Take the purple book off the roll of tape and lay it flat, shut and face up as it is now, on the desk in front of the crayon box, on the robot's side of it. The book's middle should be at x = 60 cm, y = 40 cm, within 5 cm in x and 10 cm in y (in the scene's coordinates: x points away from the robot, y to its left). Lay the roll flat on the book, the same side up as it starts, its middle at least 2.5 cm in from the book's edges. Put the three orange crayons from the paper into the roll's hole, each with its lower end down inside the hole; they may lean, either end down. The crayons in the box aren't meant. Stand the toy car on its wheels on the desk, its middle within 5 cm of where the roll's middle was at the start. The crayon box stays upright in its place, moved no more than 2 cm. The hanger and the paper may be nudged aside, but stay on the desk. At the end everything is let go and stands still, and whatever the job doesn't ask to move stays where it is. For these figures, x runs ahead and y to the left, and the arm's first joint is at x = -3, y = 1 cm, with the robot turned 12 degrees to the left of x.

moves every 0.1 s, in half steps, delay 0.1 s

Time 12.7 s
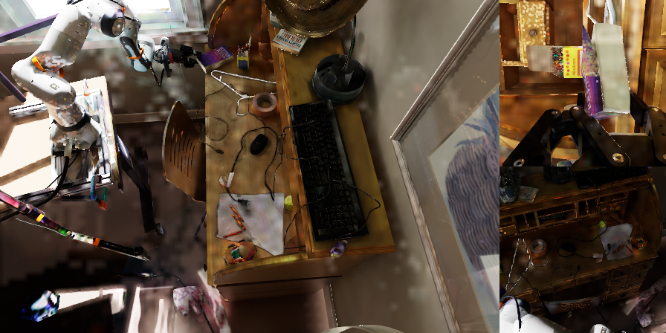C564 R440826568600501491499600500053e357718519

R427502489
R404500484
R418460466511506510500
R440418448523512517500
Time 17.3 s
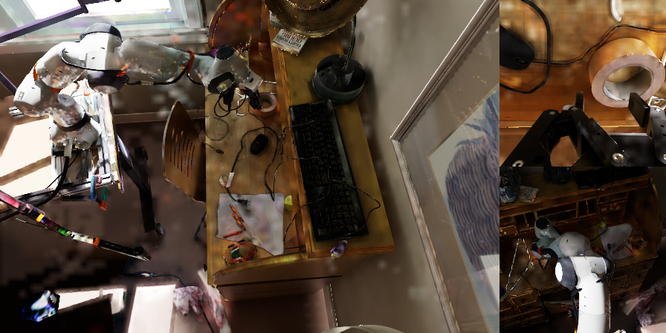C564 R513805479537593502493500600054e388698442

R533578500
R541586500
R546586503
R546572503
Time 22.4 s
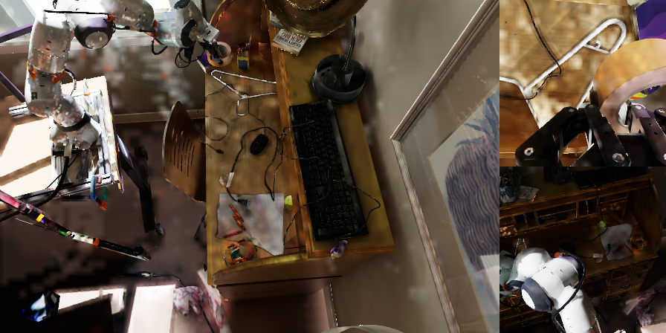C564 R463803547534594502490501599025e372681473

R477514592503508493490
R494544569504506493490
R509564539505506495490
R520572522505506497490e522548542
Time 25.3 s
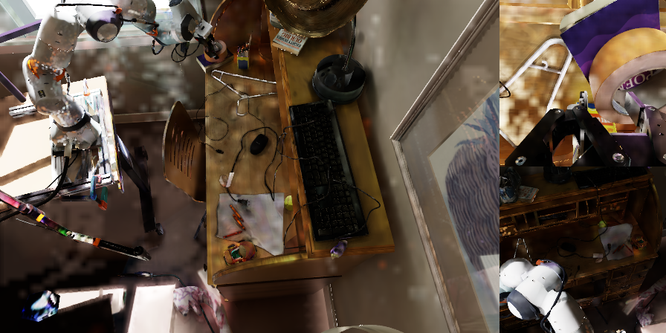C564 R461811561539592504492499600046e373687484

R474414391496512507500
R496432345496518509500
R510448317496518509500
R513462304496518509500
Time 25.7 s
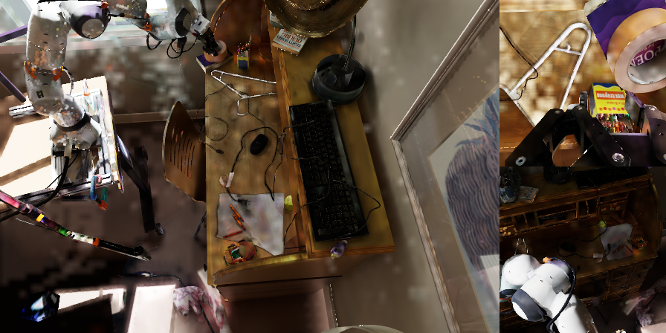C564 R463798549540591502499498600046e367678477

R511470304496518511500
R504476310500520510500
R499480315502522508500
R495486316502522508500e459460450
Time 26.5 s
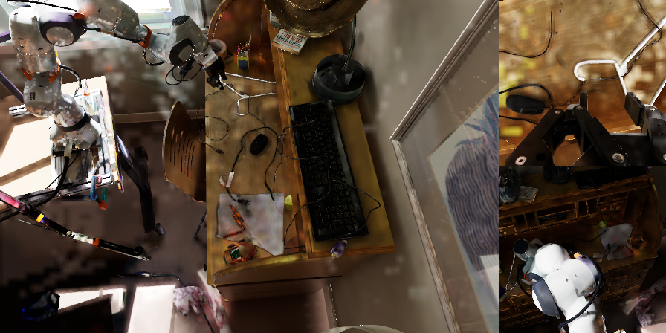C564 R473792492537592490526501597046e361668460

R489498317503526505500
R490500319503526505500
R490502321503526505500
R493504325505526505500
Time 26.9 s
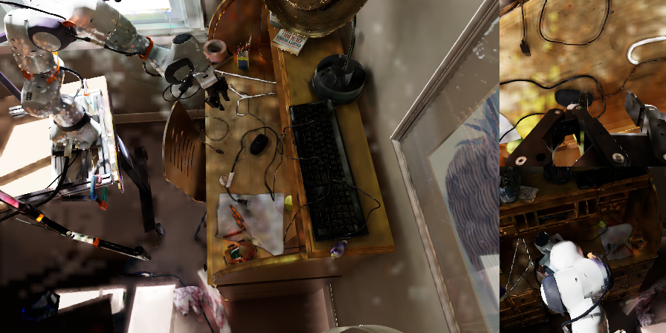C564 R475791463534593484541501591046e360667453

R496506326505526505500
R498510326505524505500
R504516326505524503500
R513524328505524503500
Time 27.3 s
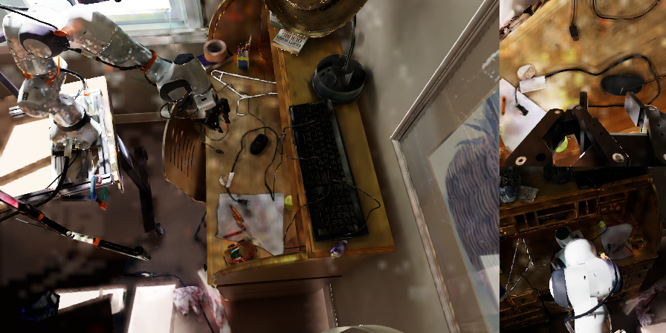C564 R476791435530593480555501584046e360667447

R521534329505524503500
R527546329505522503500
R531554328505520503500e564558450
R533562330505520503500e569566446
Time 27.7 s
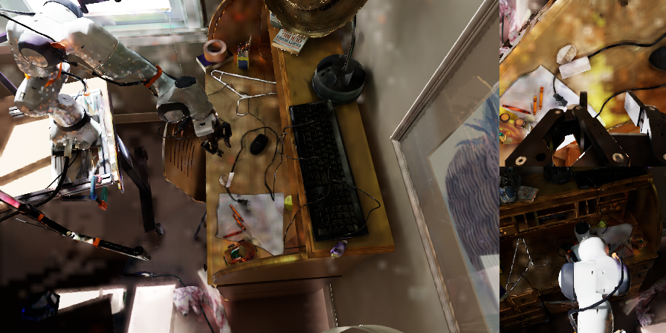C564 R477793404527593475567500574046e364671439

R536566331503520503500
R537568345503518503500
R537570353505516503500
R532566375505512505500
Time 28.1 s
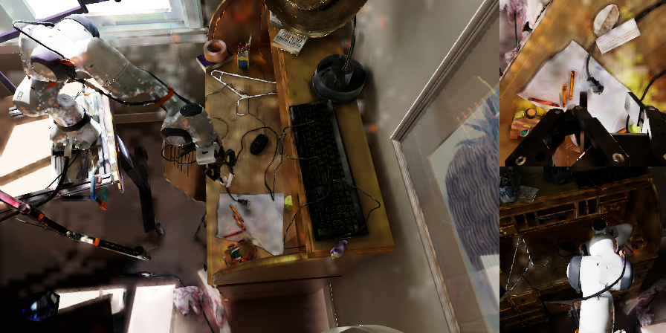C564 R480799382524593472575500567046e371678432

R528562393505510505500
R526552418507506504500
R522544437507504504500
R516534465507502504500
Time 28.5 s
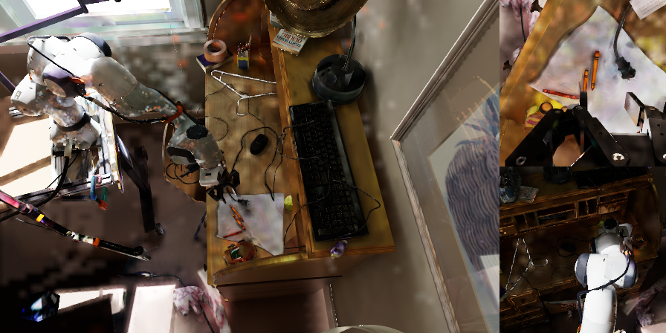C564 R483806363522593470579501561046e376687425

R513524487507500504500
R509520502507498504500
R504516507509498504500
R500516508509498504500
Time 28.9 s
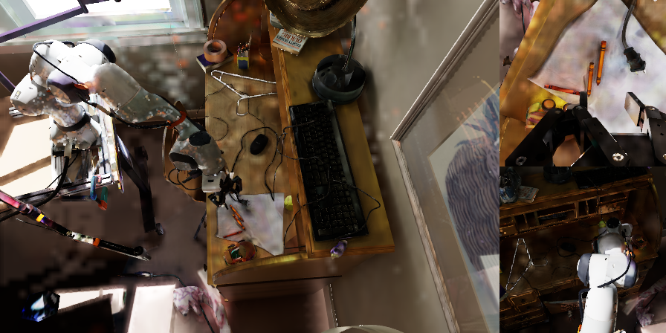C564 R484807361522593470579501561046e378690423

R500516508509498504500
R499514504507498503500
R500510500
R500506498
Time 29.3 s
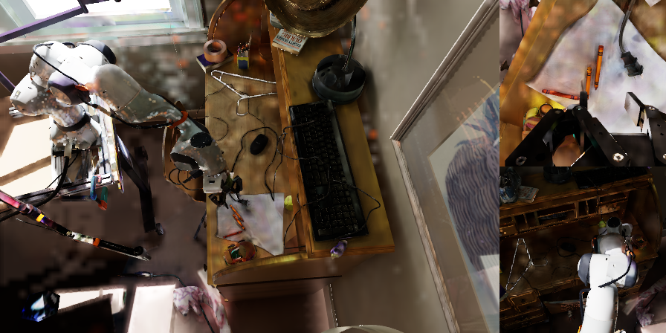C564 R484809362521594473579500561046e378691423

hold
hold
hold
hold
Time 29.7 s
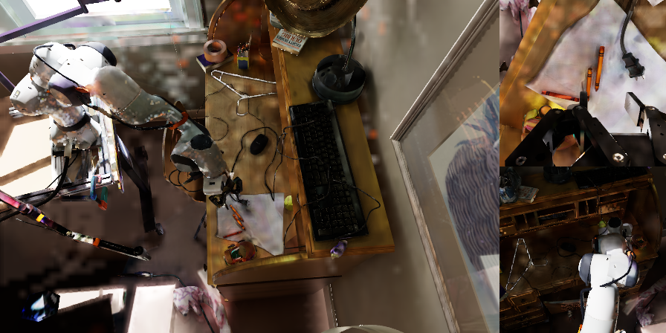C564 R484809361521594474579500561046e378691422

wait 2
R495520505500500500476
R493542512500500500476
R490566517500500500478
R490582519498500500487
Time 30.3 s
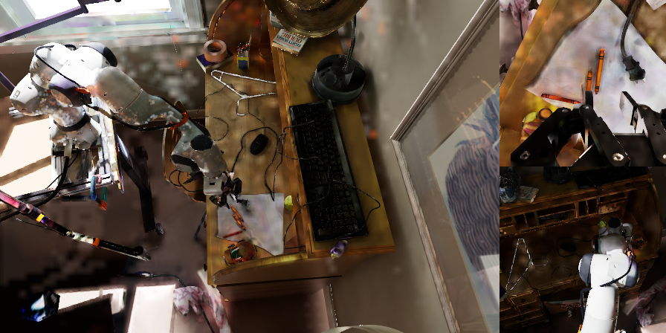C564 R484812362520594474579500561030e379692422

R494582516
R496578511
R500564502497502495500
R503552495495504495500
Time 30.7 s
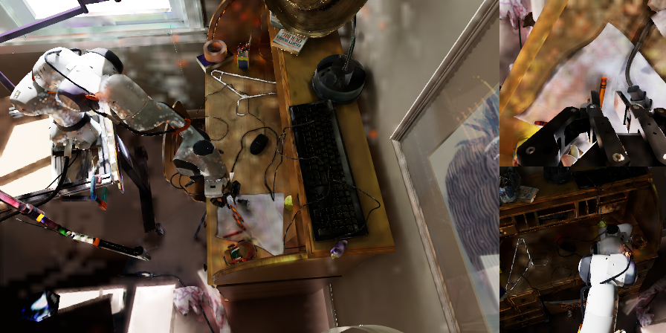C564 R482824365519595476578501563021e382698421

R506530492495504495500
R510514489495504495500
R510502491495504495500
R508498492495504495500
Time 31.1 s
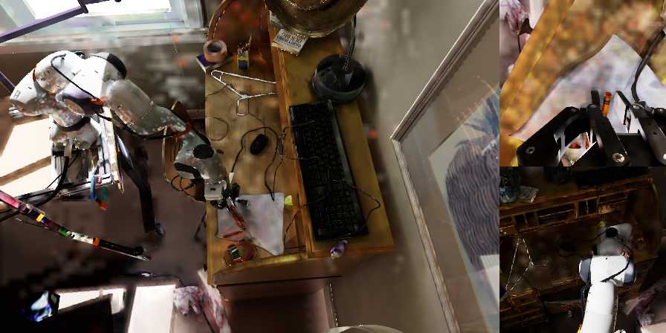C564 R481829365519595476578500563021e384701420

R506500492495504495500
R504502493495504495500
R505502495495502497500
hold
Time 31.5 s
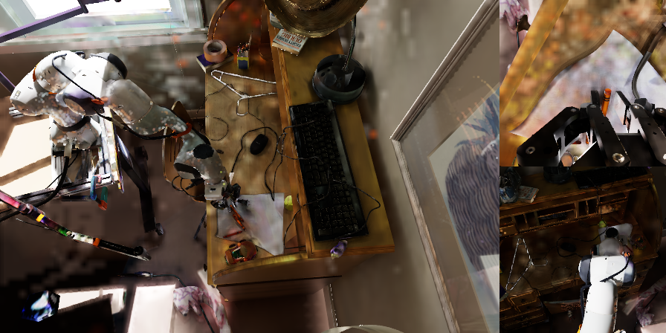C564 R482829365520595474579500561021e384701421

hold
hold
hold
hold
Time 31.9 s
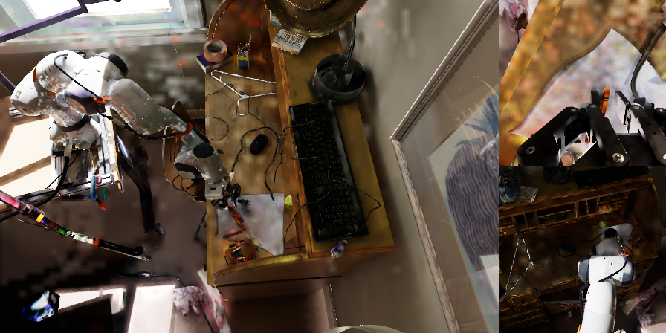C564 R483829365520594473579500561021e384702422

hold
R498500499500500500478
R498500499500500500478
R498500500500500500481
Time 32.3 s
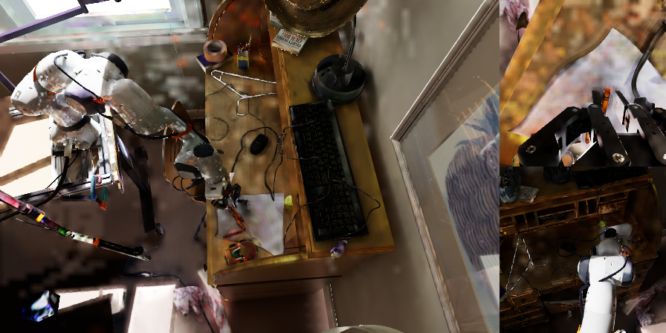C564 R483829364520594473579501562015e384702421

R499500502500500500490
R501500504502500500494
R501500504502500500494
R499500504502500500494
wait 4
R499482502
R499464502
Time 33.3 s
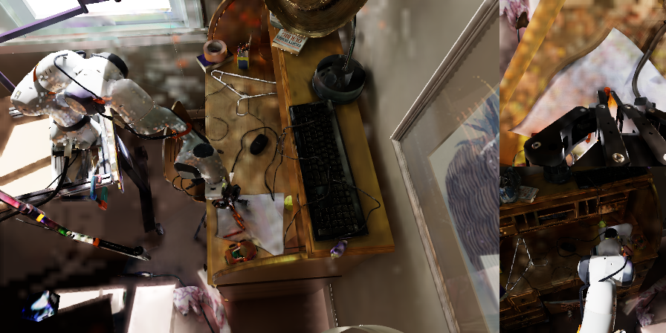C564 R483829364521594473579500561006e384701421

R496434511
R493406522502502501494
R481392558505506505494
R466390590509510510494
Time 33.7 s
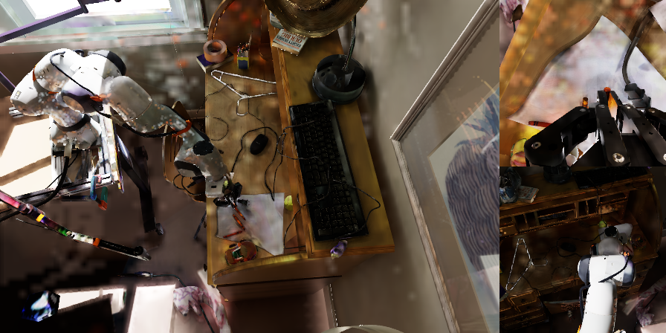C564 R485823365523594473579498561006e383698423

R453396632511512514494
R446402661514514515494
R439410677516516517494
R436414680518518516494
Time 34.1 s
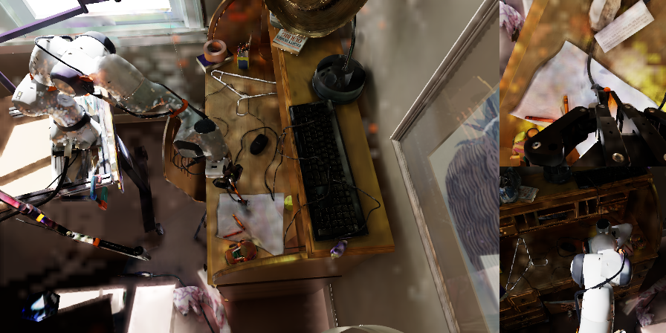C564 R484810382518595477582498558006e378687430

R436422680520520514494
R435428678522522513494
R438438679524522513494
R440446681524524513494
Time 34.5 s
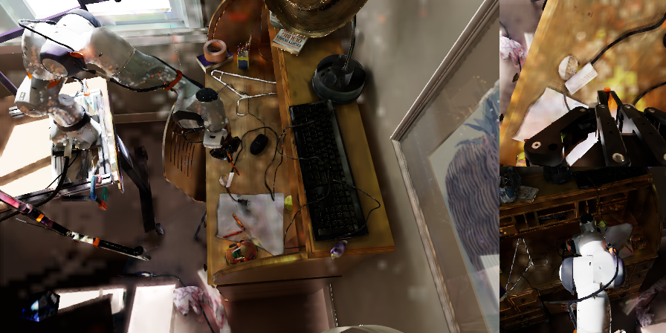C564 R480800409512598484586498550006e372677440

R445452682523524511494e450454557
R447458681523524511494
R449464683525524510494
R450466680525524510494
